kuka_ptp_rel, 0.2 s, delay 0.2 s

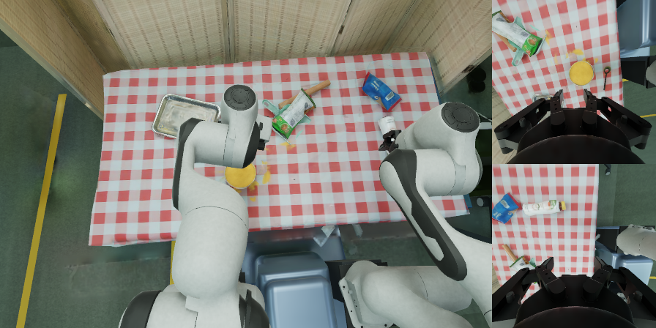R joints 0 -41 -1 -153 0 113 45, 334 -255 305, 1 0 -100, -100 1 -1, 85. L joints -4 -14 -8 -142 1 129 45, 443 164 239, 3 4 -100, -98 22 -2, 45. Camera 102 161 1175, 29 -2 -96, -7 -100 0

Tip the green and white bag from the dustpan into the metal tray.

L: PTP_REL {A1 -0.45, A2 3.26, A3 -0.36, A4 2.53, A5 0.97, A6 0.87, A7 0.35}
L: GRIP(44.3)
